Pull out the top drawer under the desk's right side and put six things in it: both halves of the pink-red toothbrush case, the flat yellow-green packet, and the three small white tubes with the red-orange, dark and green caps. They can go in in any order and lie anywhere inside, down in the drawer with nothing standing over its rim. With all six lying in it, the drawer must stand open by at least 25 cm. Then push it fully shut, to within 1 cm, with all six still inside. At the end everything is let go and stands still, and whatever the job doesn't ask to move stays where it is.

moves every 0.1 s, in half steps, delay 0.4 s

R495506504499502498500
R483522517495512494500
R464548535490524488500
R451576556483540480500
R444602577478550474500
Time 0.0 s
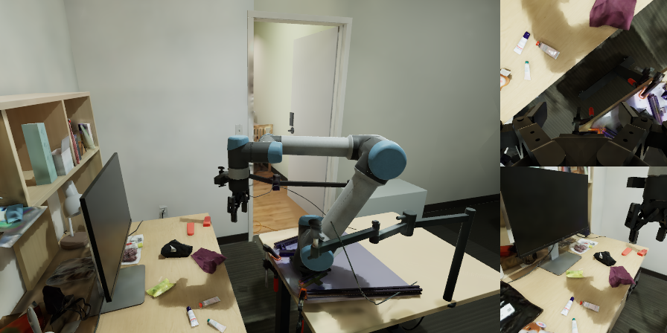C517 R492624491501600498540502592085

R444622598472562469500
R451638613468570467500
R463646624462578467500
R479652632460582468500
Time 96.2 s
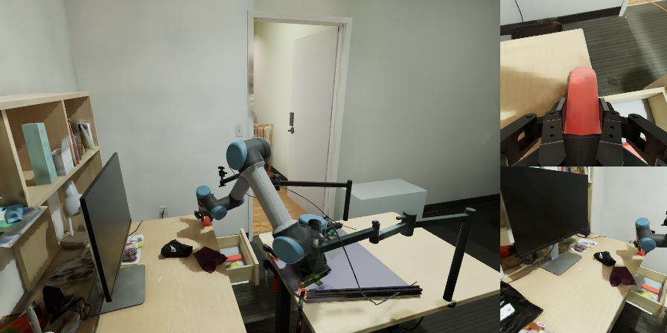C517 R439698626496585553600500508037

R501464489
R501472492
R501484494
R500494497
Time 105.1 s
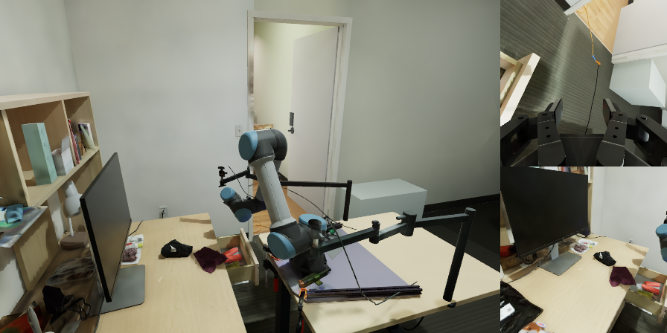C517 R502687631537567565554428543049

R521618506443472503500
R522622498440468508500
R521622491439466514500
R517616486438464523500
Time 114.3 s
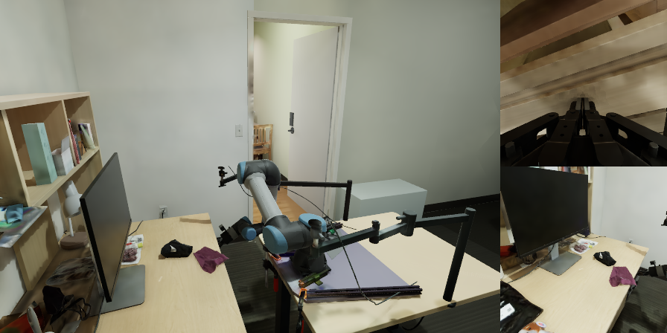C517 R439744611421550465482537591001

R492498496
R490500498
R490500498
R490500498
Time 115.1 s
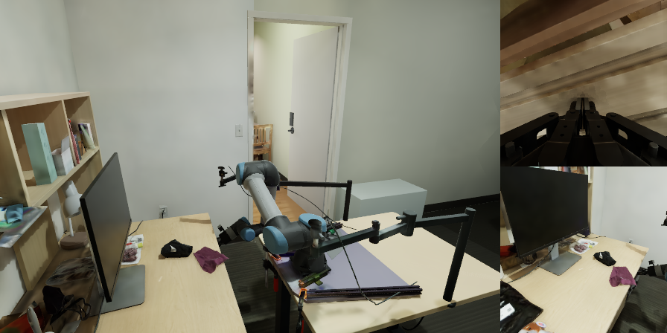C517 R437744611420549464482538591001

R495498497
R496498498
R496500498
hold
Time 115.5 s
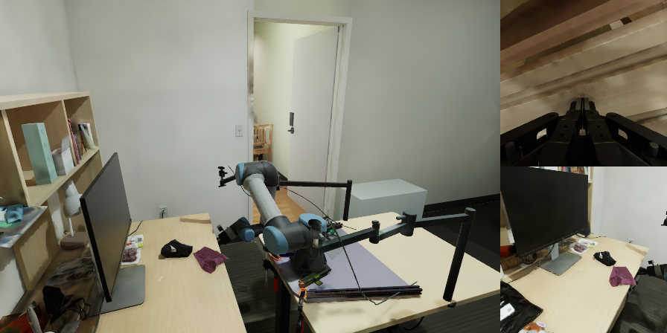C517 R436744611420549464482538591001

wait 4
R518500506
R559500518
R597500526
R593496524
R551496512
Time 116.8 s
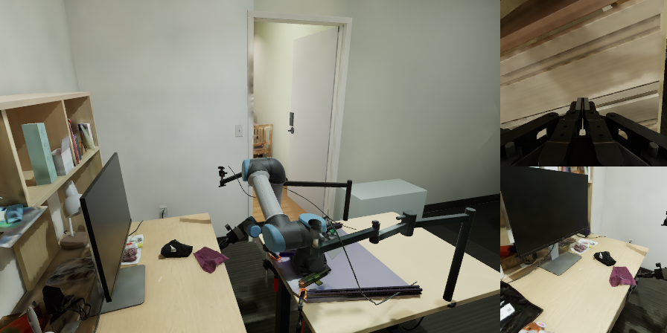C517 R450745614420549464482538591002

R503498503
hold
R501498502501500502540
R501498502501500502540
R500498500500500500540
R500500500500500500540
R500500500500500500540
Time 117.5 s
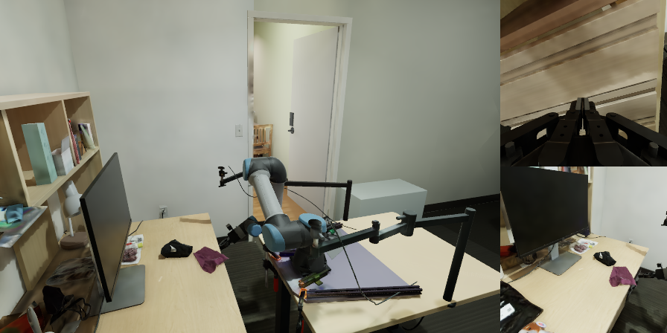C517 R451744614420549464482537591003

R500500500500500500540
R500500497500500500531
R500500500500500500518
R500500500500500500506
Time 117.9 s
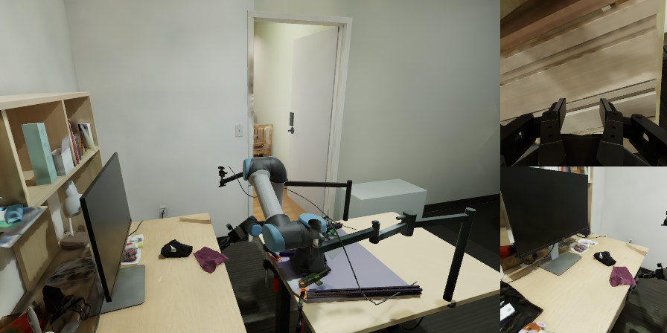C517 R451744614420549464482537591054

hold
hold
hold
hold
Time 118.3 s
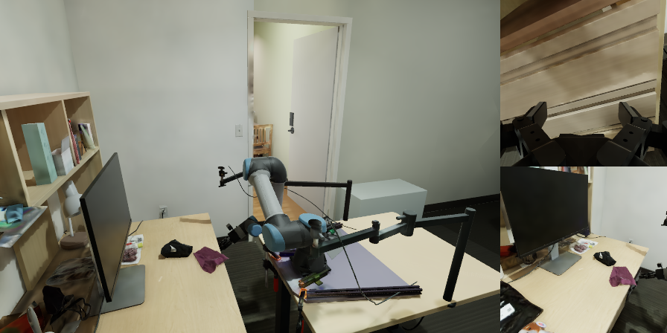C517 R451744614420549464482537591085

hold
hold
hold
hold
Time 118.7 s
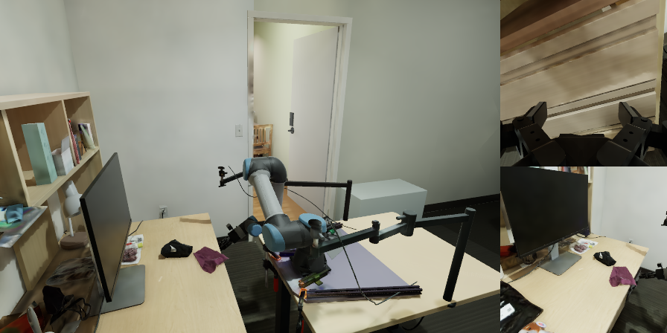C517 R451744614420549464482537591085

hold
hold
hold
hold
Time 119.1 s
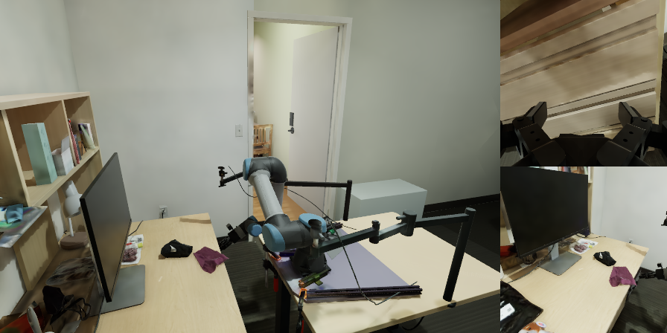C517 R451744614420549464482537591085

hold
hold
hold
hold
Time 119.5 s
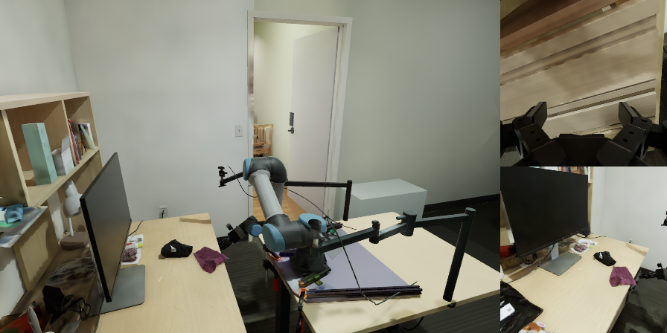C517 R451744614420549464482537591085

done
